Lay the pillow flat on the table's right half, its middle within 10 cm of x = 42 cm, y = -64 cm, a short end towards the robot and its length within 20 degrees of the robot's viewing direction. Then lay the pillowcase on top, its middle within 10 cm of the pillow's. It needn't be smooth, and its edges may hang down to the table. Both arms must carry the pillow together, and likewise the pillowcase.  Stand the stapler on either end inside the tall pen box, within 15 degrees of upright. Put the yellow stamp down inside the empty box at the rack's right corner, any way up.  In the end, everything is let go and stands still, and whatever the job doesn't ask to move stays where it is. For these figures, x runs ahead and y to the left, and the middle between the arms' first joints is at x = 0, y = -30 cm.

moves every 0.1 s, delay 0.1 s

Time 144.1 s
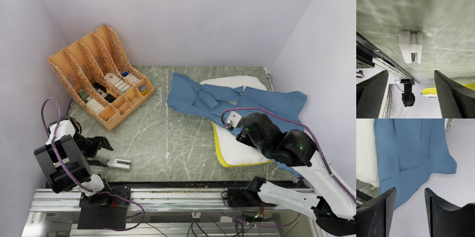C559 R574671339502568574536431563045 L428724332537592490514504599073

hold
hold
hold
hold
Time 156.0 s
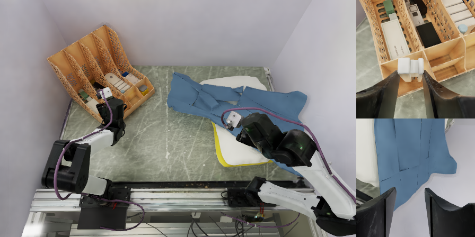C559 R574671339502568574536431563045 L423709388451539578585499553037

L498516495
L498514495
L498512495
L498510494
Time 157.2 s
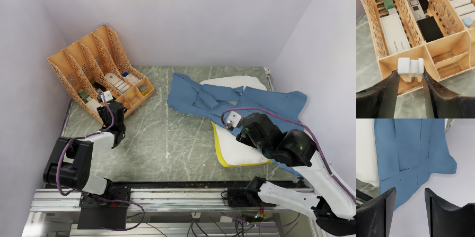C559 R574671339502568574536431563045 L423712387451538579585499553037

hold
hold
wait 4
L500501499500500500525
L500501499500500500525
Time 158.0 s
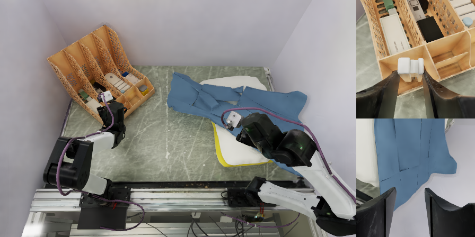C559 R574671339502568574536431563045 L423712387451538579585499553037

L500501499500500500524
L500503498
L500503498
L500502499
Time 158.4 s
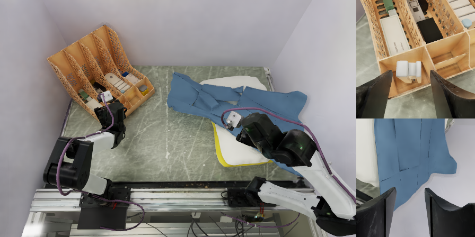C559 R574671339502568574536431563045 L423712387451538579585499553060

L500502499
L503499492
L507495486
L511491478
L514488472
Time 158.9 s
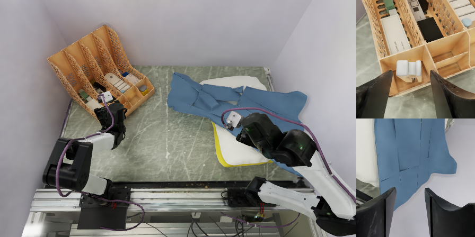C559 R574671339502568574536431563045 L424711385452537579586500552060

L514485471
L511483471499497499500
L510477468499496499500
L510471466498495499500
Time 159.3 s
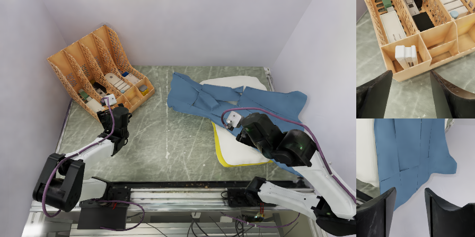C559 R574671339502568574536431563045 L430706377454537581587500549060

L510464466499495500500
L510458469500494500500
L506461474500494500500
L502468477499494500500
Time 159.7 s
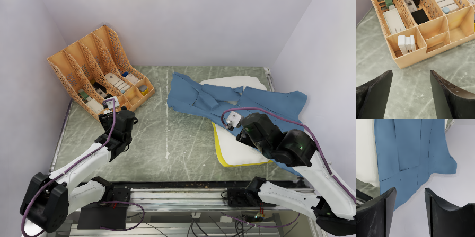C559 R574671339502568574536431563045 L436696369456538581588499548060

L496480483499493500500
L494487489500494500500
L494489494501495500500
L496488497502496499500
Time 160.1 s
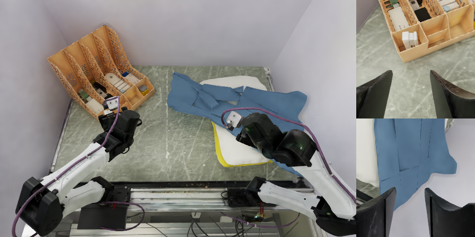C559 R574671339502568574536431563045 L436694365453540579587503550060

L497486499503496499500
L498485500504496498500
L498485501504497498500
L499490500503498499500
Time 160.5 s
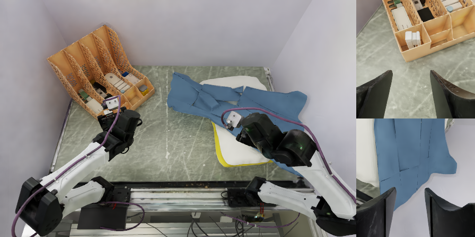C559 R574671339502568574536431563045 L435692365451539578585501552060

L499496499
hold
hold
hold
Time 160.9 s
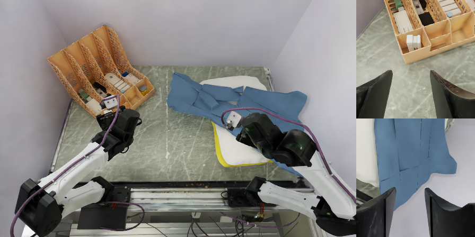C559 R574671339502568574536431563045 L435690365450538578585500553060

hold
hold
hold
hold
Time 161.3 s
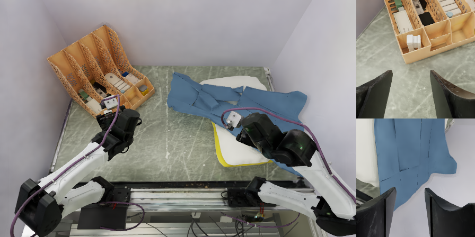C559 R574671339502568574536431563045 L435690365450538578585500553060

hold
hold
hold
hold
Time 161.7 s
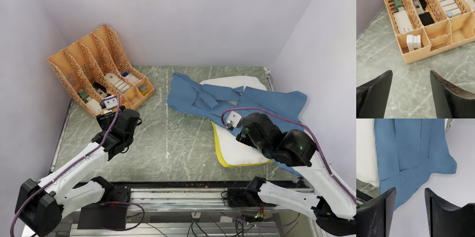C559 R574671339502568574536431563045 L435690365451538578585500553060

hold
hold
hold
hold
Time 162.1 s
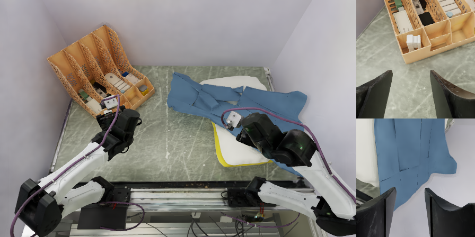C559 R574671339502568574536431563045 L435690365451538578585500553060

done
